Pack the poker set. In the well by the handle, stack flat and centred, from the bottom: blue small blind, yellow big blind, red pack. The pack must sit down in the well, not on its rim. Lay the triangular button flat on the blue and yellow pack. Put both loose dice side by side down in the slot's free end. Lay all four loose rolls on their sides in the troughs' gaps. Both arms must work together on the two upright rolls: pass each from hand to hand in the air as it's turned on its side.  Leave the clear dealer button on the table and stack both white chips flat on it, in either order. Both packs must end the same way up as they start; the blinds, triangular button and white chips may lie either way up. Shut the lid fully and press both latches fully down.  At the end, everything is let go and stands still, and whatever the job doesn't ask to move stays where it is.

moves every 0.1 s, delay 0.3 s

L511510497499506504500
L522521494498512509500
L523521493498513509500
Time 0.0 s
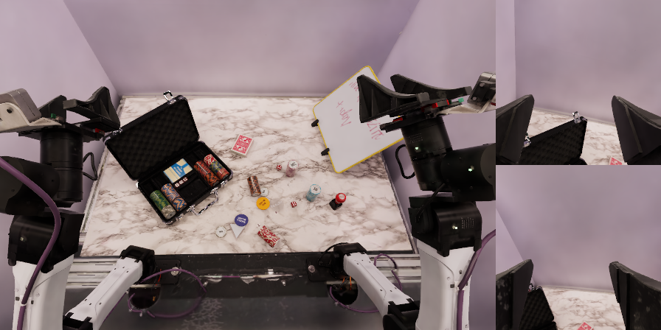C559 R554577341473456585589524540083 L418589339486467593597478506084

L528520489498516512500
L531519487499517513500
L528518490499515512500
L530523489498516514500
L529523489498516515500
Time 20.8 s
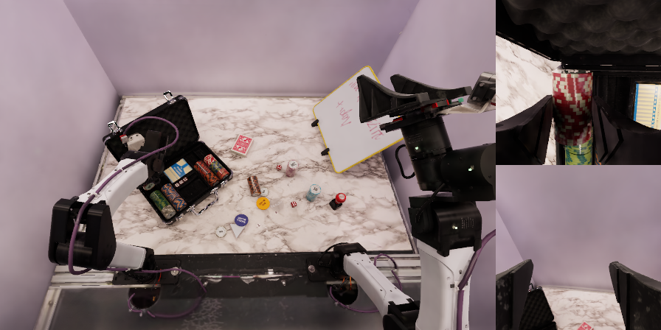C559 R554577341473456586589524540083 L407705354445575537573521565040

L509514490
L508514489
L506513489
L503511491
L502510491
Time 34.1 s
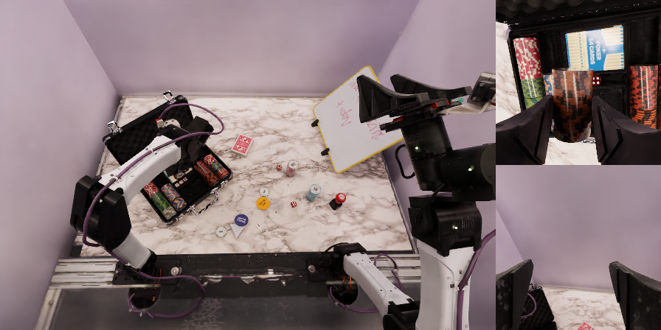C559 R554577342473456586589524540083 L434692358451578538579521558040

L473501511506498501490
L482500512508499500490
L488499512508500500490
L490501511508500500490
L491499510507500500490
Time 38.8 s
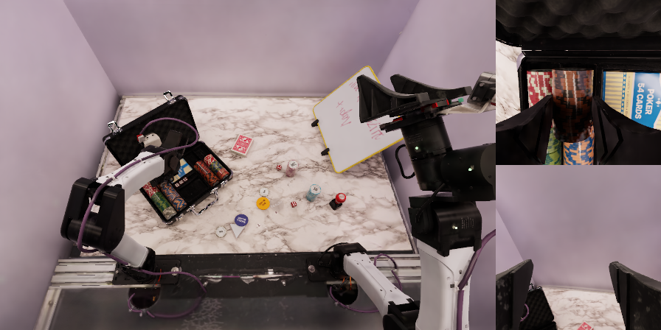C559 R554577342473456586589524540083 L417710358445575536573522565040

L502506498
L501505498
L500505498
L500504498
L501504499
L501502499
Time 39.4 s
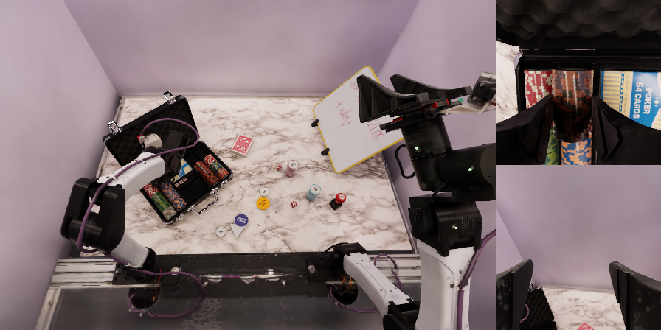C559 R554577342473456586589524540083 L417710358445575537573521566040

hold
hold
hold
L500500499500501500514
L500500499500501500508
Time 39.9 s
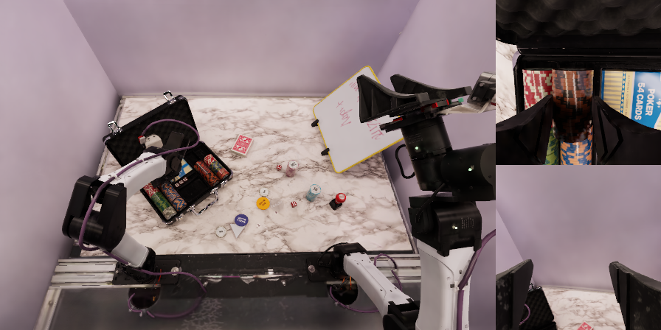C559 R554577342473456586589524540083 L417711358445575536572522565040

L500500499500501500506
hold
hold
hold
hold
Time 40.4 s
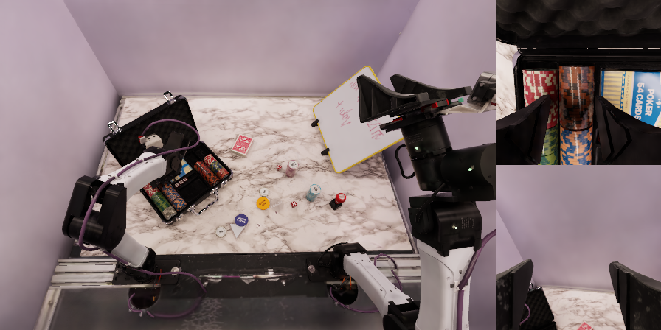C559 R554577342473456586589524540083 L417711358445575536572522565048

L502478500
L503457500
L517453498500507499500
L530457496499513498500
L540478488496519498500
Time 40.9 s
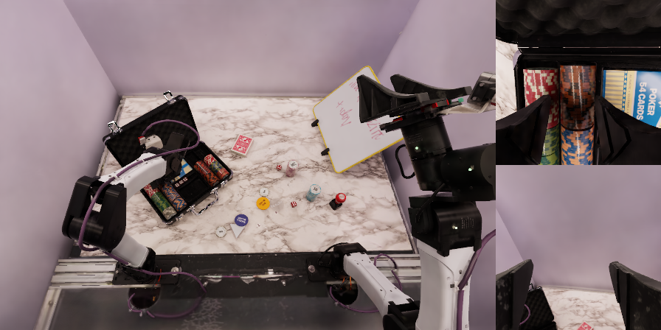C559 R554577342473456586589524540083 L417710358445575536573522565047

L544493485494521499500
L537498489494517498500
L539499490495518497500
L540500491496518497500
L536499492496517497500
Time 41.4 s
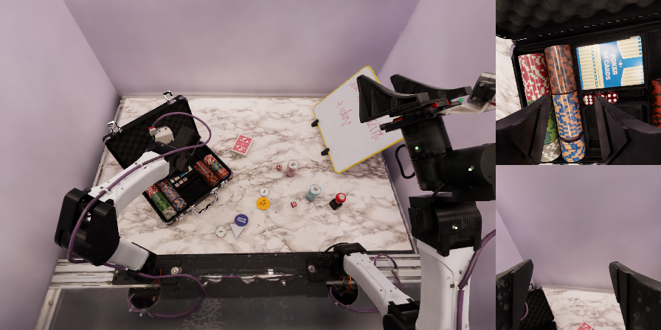C559 R554577342473456586589524540083 L430698357453574548583519552047

L541499492497518496500
L543499494498519495500
L539498496498517495500
L545498497499519495500
L546498498499519495500
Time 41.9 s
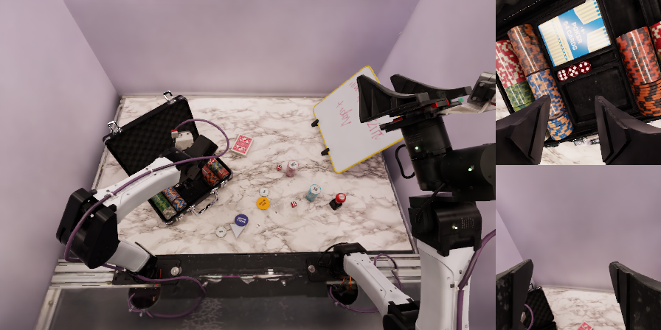C559 R554577342473456586589524540083 L443699354464576554592521532047

L543498499499517495500
L548498499498519494500
L550498499498520494500
L547499500498518495500
L551500498498520495500
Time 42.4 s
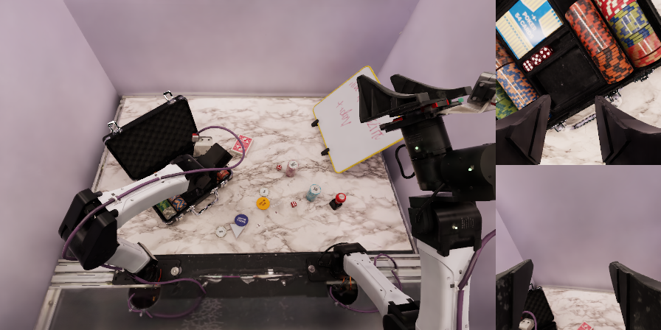C559 R554577342473456586589524540083 L457699351479578560598518510047

L553500499498520495500
L548499499498518495500
L551498499498520494495
L553498498498521494495
L549498499498519494500
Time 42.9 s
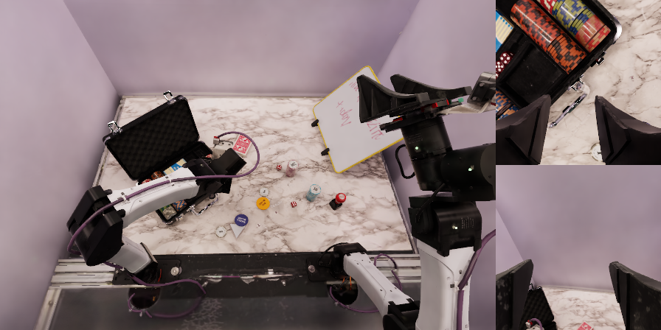C559 R554577342473456586589524540083 L471699349494579561598516489047

L553499497498521494500
L555499496498522494500
L551498497498520495500
L555497496498521494500
L556497496498522494500
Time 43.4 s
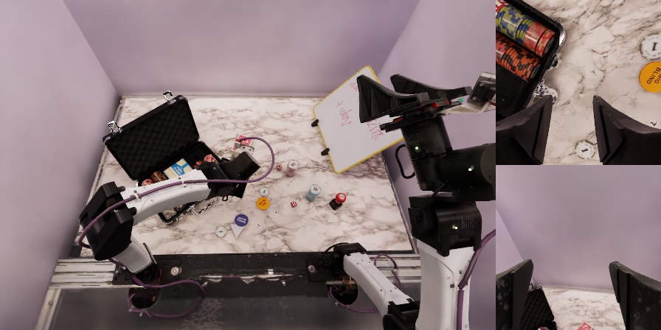C559 R554577342473456586589524540083 L485700347510580560594513468043

L550497496498520494500
L554498495498521494500
L555498494498522494500
L552497495499520494500
L554497494498522494500
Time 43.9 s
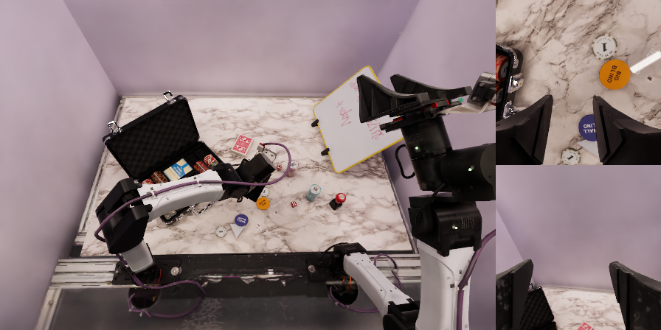C559 R554577342473456586589524540083 L501700345524580555584510447043

L555497492498523494500
L552497494498521494500
L554498492498523494500
L555498490498524494500
L551497492498522494500
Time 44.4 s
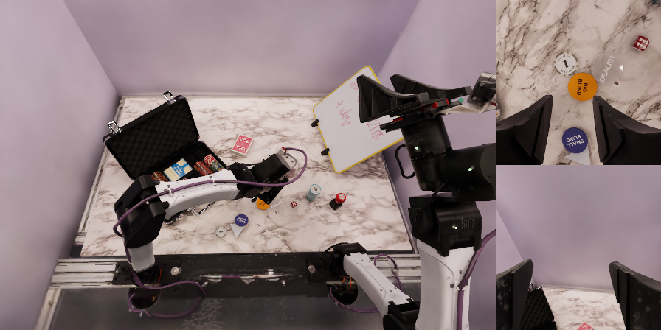C559 R554577342473456586589524540083 L516700343537580547571508430043

L551499491498523494500
L547501490498523494500
L545501491498521494500
L535507492498517495500
L527511493498512495500
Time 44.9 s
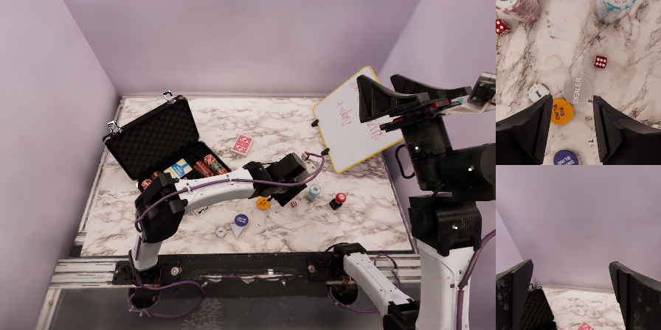C559 R554577342473456586589524540083 L530701341549579537554506416043

L521513495498508495500
L519512496498506495500
L516514496498505496500
L514516495497505497500
L512518494497505498500
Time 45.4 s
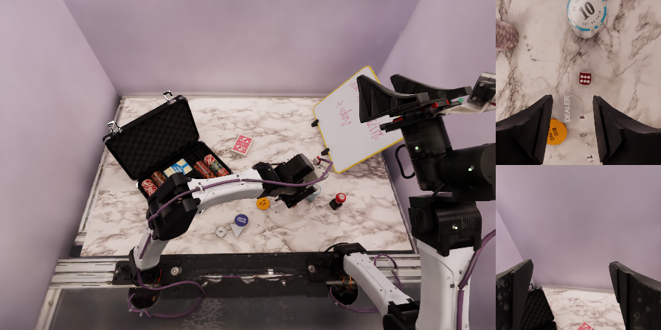C559 R554577342473456586589524540083 L538703340554578531544505410043

L512518494497505498500
L511518494497505498500
L510515495497505498500
L510512495497504498500
L509510495497504498500
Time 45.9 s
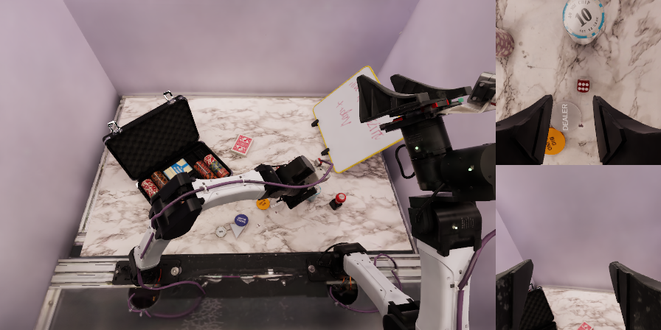C559 R554577342473456586589524540083 L539706341556577530543505410043

L509509495497504498500
L509509495497504498500
L508509495497504498500
L507508495498504499500
L505504496498503499500
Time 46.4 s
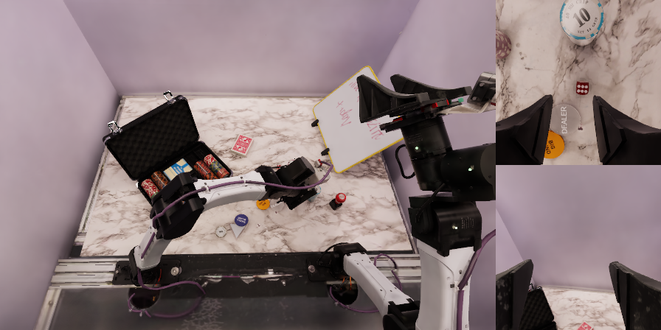C559 R554577342473456586589524540083 L540707341556577530542504409043

L503500498
L502498499
L501497500
L501498501
L500498501
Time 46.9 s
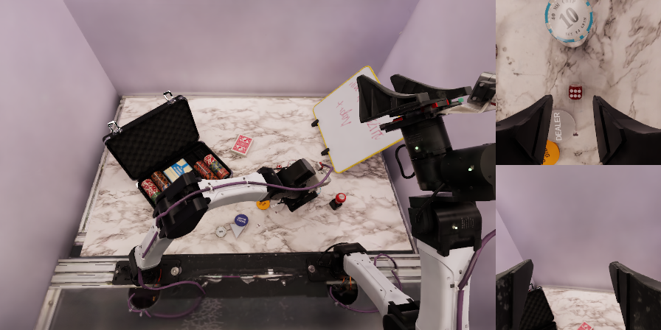C559 R554577342473456586589524540083 L542710339558577526539501408043

L500498501
L500498501
L500498501
L500498501
L500498501
L500498501
L500506501
L500515501
L500523500
L499532499
L497532499
L498526499
L499515499
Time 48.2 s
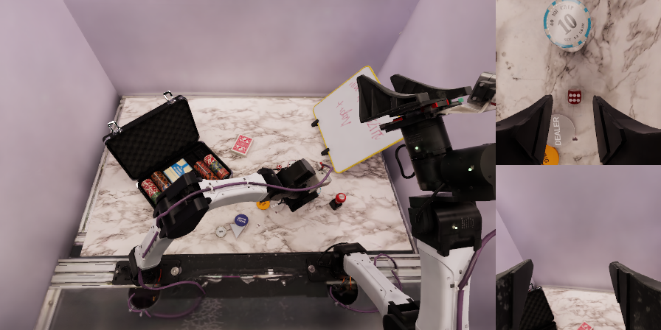C559 R554577342473456586589524540083 L543711339559576526539501408043

L499508500
L498507499
L497508498
L496509498500500501481
L496509498500500501481
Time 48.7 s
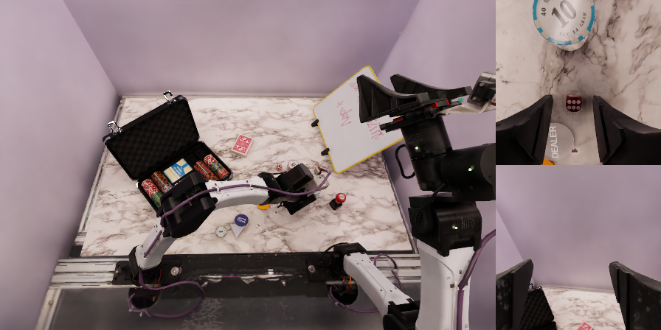C559 R554577342473456586589524540083 L543717339559576526539501408043

L496508498500500501486
L498504499
hold
hold
hold
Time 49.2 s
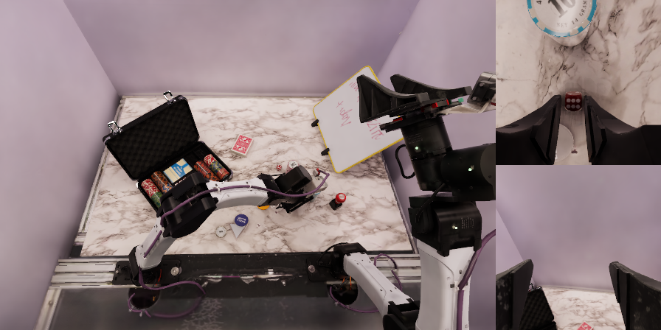C559 R554577342473456586589524540083 L542719339559577525539501408024

L499500500500499500484
L499500500500499500484
L499500500500499500489
L499499500500499501493
L499499500500500501493
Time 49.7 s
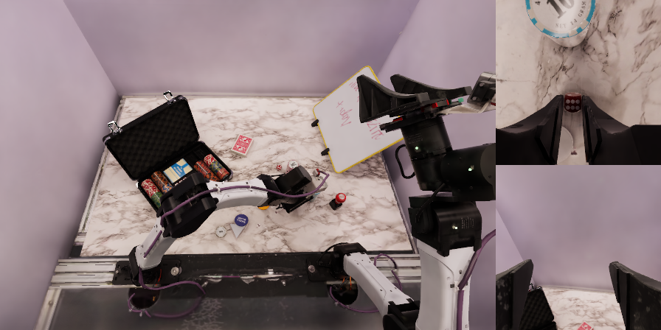C559 R554577342473456586589524540083 L542719339559576526538501408018

L499499500499500501493
L499478500
L499457500
L490440502500499500490
L483427506502498498490
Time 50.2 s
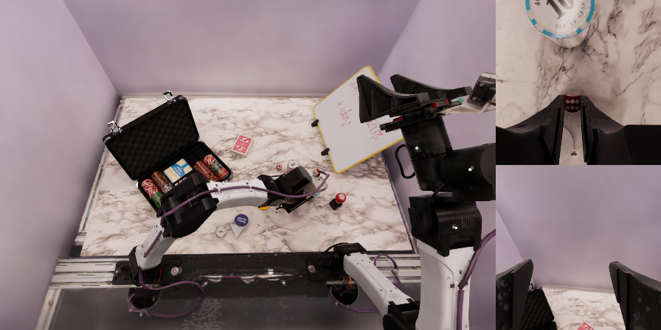C559 R554577342473456586589524540083 L542719339559576526539502408016

L468435509503497498490
L459447513504496497490
L451465518504495498490
L458484516503495501490
L461490516503495501490
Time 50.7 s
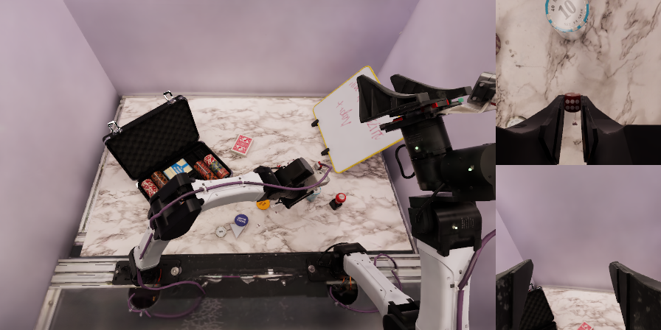C559 R554577342473456586589524540083 L539704338558577526539502408016

L463489515504496499490
L455487516505496499490
L466481518506496496490
L470477521507496494490
L469481519507497494490
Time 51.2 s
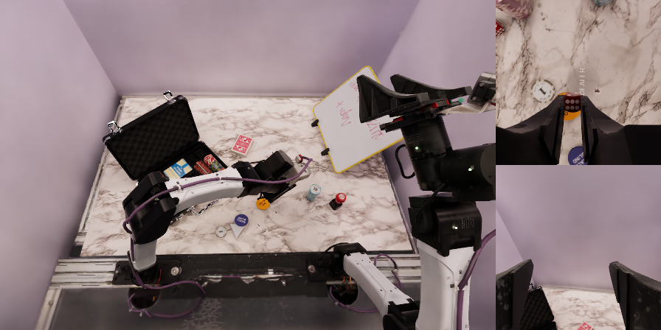C559 R554577342473456586589524540083 L522702341554579530544504410016

L460486519507496496490
L469486517506497496490
L471483517507497496490
L470484517507498495490
L460488518507497496490
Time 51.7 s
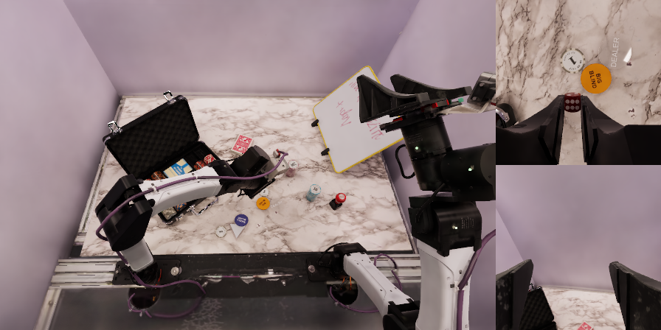C559 R554577342473456586589524540083 L506701346551578537550508414016

L468487516506497496490
L471485516506498496490
L471486515506499496490
L462489516506498496490
L469489514505498496490
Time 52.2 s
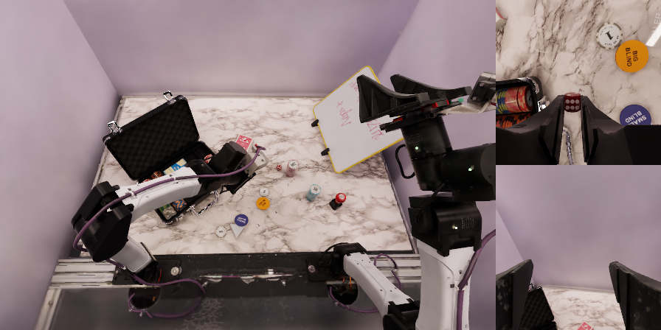C559 R554577342473456586589524540083 L492700350549575544555512417016

L471488513506499496490
L471488513506500496490
L461491515506498496490
L470490513506499497490
L471490513506499497490
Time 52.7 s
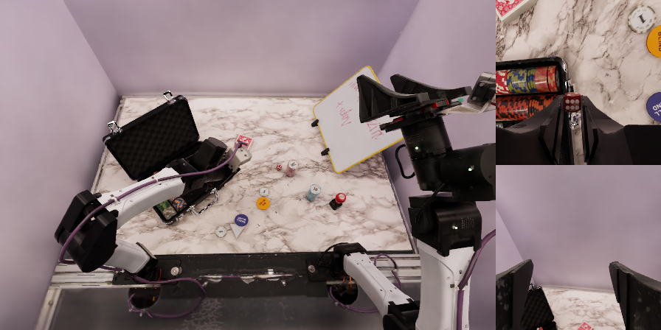C559 R554577342473456586589524540083 L480699354547574549559515421016

L472492513507500497490
L462495514506499497490
L469494512506499497490
L472495512507501497490
L475497512507502496490
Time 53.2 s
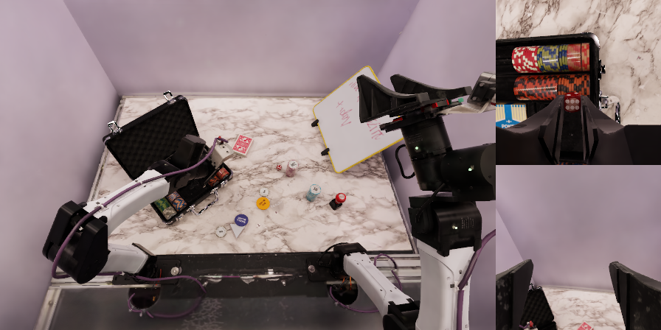C559 R554577342473456586589524540083 L465700358544572554563518425016

L470499513506501496490
L472498513506500497490
L484500510507502497490
L493503507506503497490
L497505506505503497490
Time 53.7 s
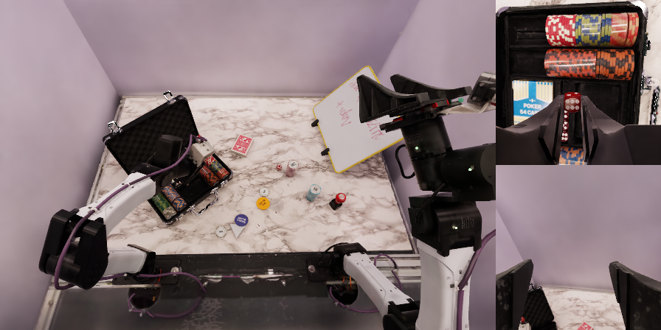C559 R554577342473456586589524540083 L451703362541570558568519429016

L498504507505502497490
L498503508505502497490
L498505507503502497490
L497506506503502498490
L498506506503501498490
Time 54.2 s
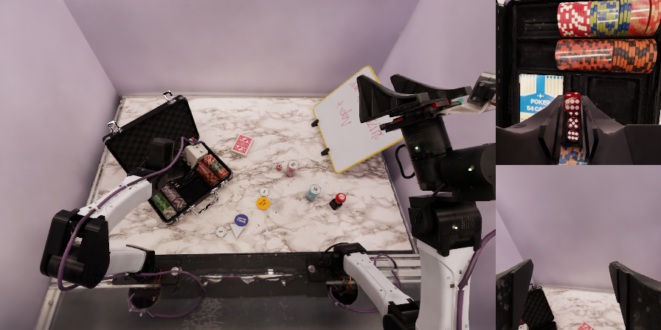C559 R554577342473456586589524540083 L447706363541568560568522429016

L498506505502501498490
L499503505502501498490
L499500505502501498490
L499498504502502498490
L499498504502502498490
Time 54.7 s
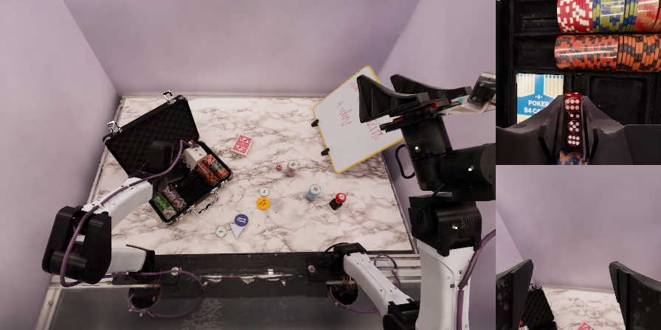C559 R554577342473456586589524540083 L446709363541568561567522430016

L500498503501501498490
L500499503
L501499502
hold
hold
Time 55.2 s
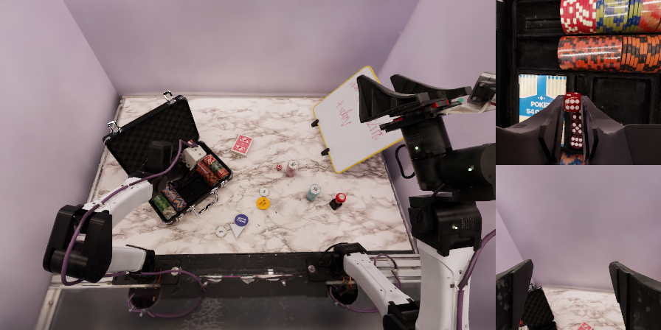C559 R554577342473456586589524540083 L446709364542567562567523430016

hold
hold
hold
hold
L499503500
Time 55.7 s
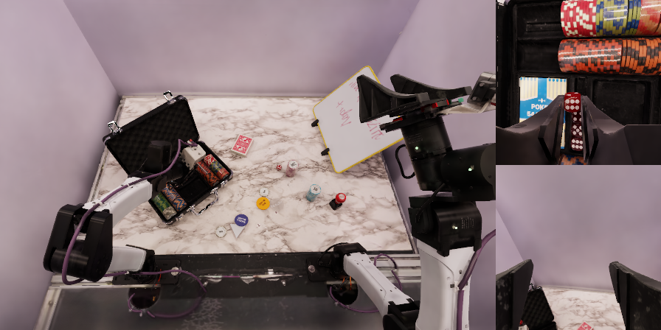C559 R554577342473456586589524540083 L446709365543566562567522429016

L499506500
L499508501
L499509500
L499508501
L499508501
L499505502
L500503501
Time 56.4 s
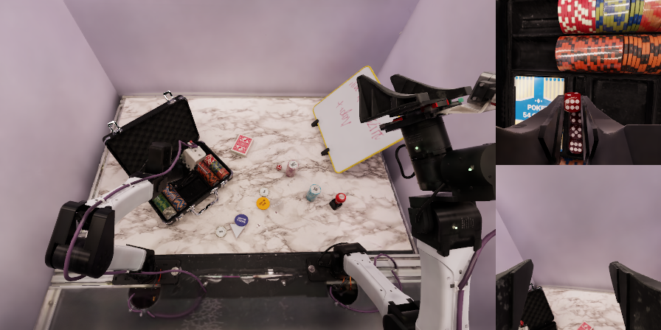C559 R554577342473456586589524540083 L446711364543566561567521429016

L499504496499500500490
L498504491
L497505488497500500490
L497505485496500501490
L497505486495500501490
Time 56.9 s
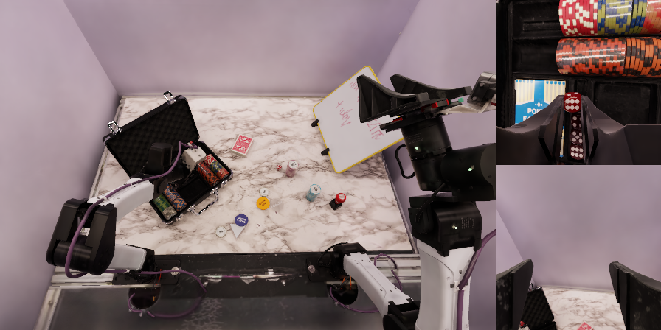C559 R554577342473456586589524540083 L446712365544565562567522429016

L497505488495500501490
L497504489496500501490
L497504489496500501490
L497504489496499501490
L496505491488500500490
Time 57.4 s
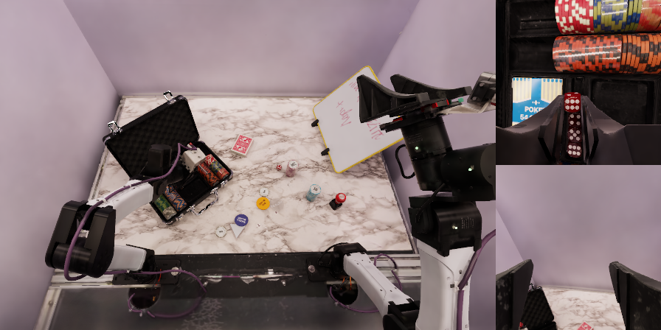C559 R554577342473456586589524540083 L446712364545564562567522429016

L495505494481501498490
L496503498483501498490
L499503498487501498490
L500504499493500499490
L501505501495500499490
L500505502495500500490
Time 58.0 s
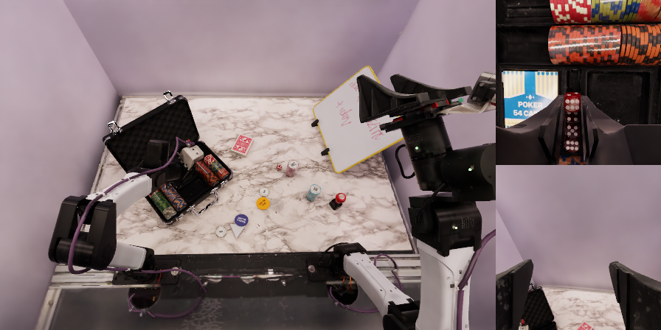C559 R554577342473456586589524540083 L445713363547571553567511426016

L500504501496500500490
L500503501496500500490
L500503501497500501490
L500503501497500501490
L500503501
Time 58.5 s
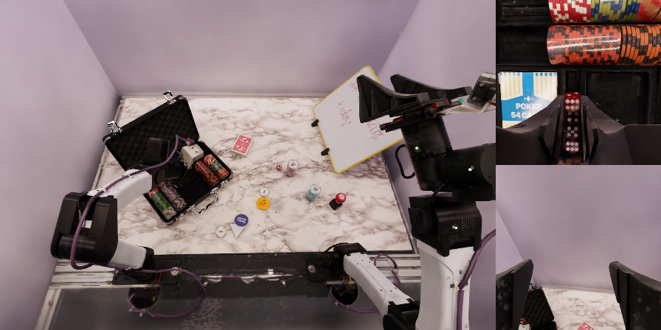C559 R554577342473456586589524540083 L445714363548572551566508426016

L500503500
L500503500
L499503499
L499503499
L499503499
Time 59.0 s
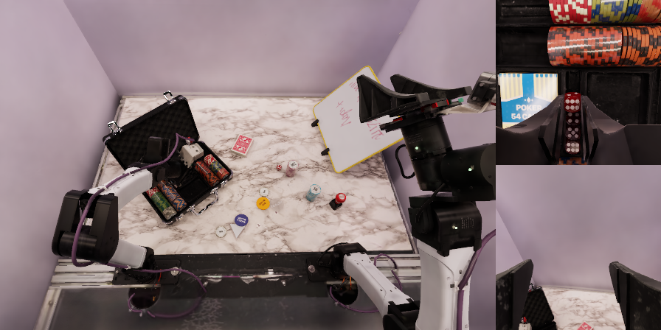C559 R554577342473456586589524540083 L445714363548573549566507425016

L499502499
L499502499
L499502499499499501514
L499502499499499500512
L500502499499500500511
L501503496
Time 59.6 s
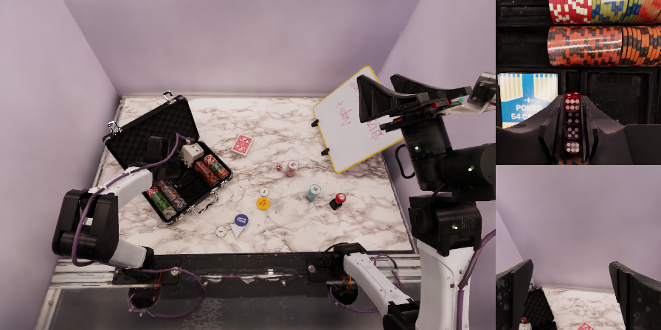C559 R554577342473456586589524540083 L445714363548573549566507425016

L501503496
L501503496
L501503496
L501483496
L501463496
L510454490497497500500
L519445489499493500500
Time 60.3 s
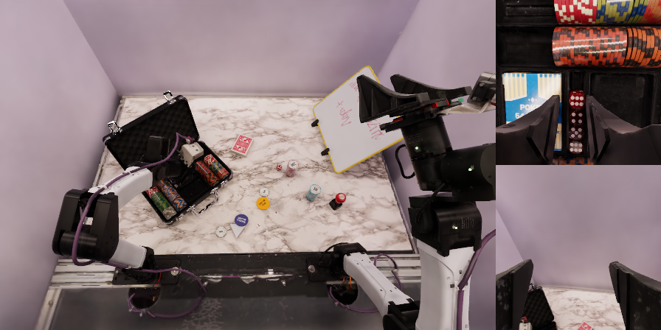C559 R554577342473456586589524540083 L445714364547573550567508426027

L529455485500487500508
L535470479498482500508
L527482484498480500506
L525487485497477500505
L526487486498475500505
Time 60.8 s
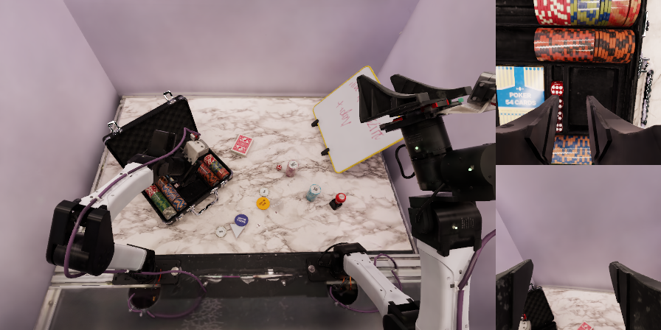C559 R554577342473456586589524540083 L450705357543579544568503427032

L524485489500477499500
L530484488500477499506
L531484490500475498505
L529483495501477498500
L533485492500476497505
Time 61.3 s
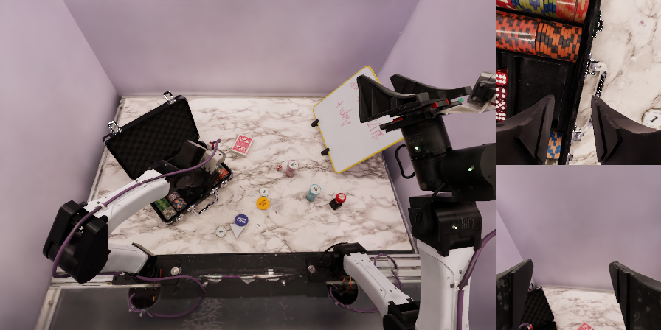C559 R554577342473456586589524540083 L462707346531586541579500439040

L533486490500475498505
L531485492501477497500
L534487488500477497506
L533488487499475497505
L531487490500477497500
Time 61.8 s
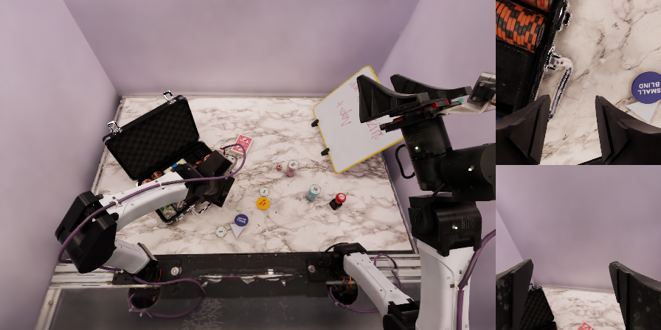C559 R554577342473456586589524540083 L472708338518590539590501456048

L532488488499478497505
L528488489499478497505
L527488490500479498500
L523489493501482497500
L517493496502486497500
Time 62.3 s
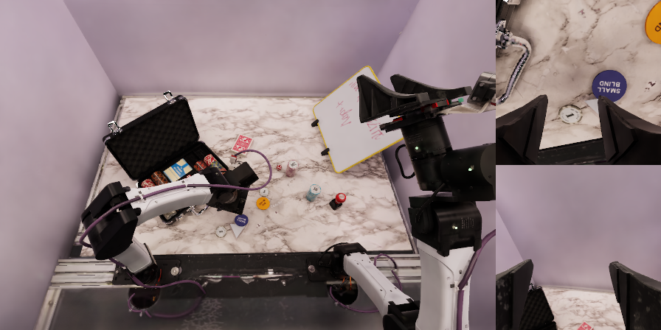C559 R554577342473456586589524540083 L483709330507594535597502474055

L513495500503489496500
L512496503504491496500
L514495505505493495500
L514494505505494495500
L515494506505495495500
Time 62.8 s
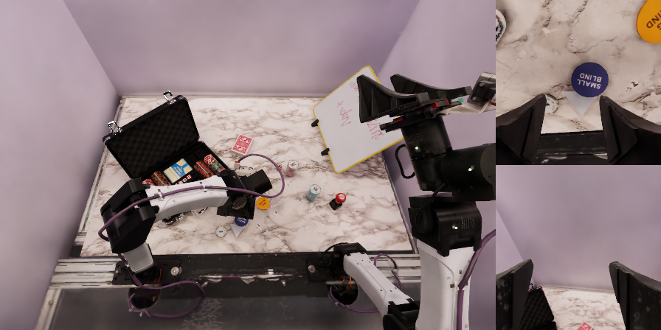C559 R554577342473456586589524540083 L488712325499595530599504489057

L515495506505495495500
L516495506506495495500
L516491507506496494500
L515488509507497493500
L515486510507497493500
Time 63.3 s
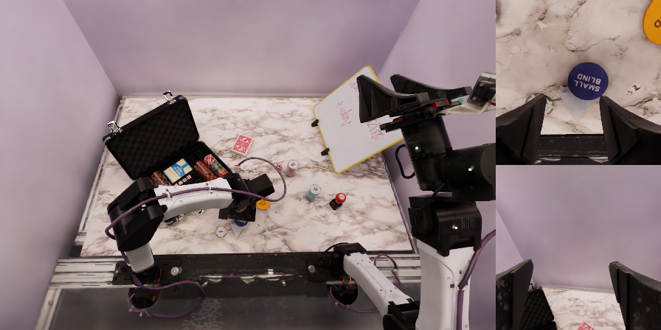C559 R554577342473456586589524540083 L489715324496596528600506492057

L514486511507497493500
L514486511507497493500
L514486511507497493500
L514487510506498493500
L512488508505499494500
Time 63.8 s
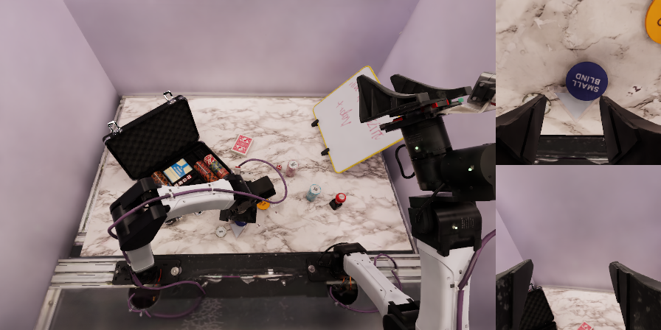C559 R554577342473456586589524540083 L489716323495596528600507494057

L507490505503500496500
L503493502502500497500
L501494500
L500497499
hold
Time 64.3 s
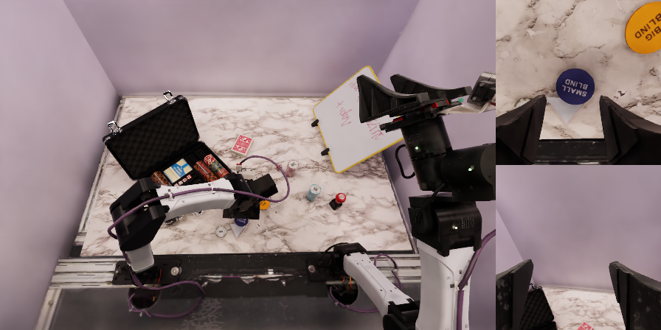C559 R554577342473456586589524540083 L493714326499594533600502496057

L498503499
L498503499
L498503499
L498503499
L498503499
L498503499
L498503499
L498503499
L498511498
L497520498499500502500
L497529497
L497533497498500502500
R495515502495500498500 L499528498
